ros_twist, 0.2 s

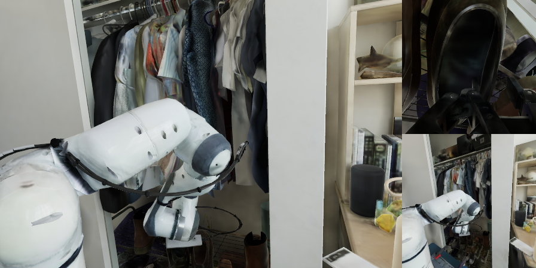R 555 230 -162, 17 48 -86, -76 62 20, 40. Camera -150 -413 481, 83 53 -17, 53 -85 -7

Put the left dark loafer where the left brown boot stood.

twist: {linear: {x: 0.003, y: 0.012, z: -0.019}, angular: {x: 0.00, y: 0.00, z: 0.00}}
gripper: {position: 0.040}
